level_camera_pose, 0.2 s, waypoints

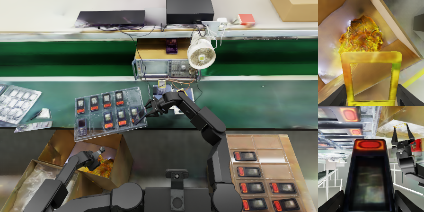R -102 962 613, -85 47 -21, 24 0 -97, 53. L -420 1173 387, 6 98 21, 66 12 -74, 53. Camera 1860, -2 83 56, 100 3 0
R474741403415547479524500403053 L395793347506598521566512426053

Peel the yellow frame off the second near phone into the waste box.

R475741403415548479524501403042 L394800348512597519563507422051
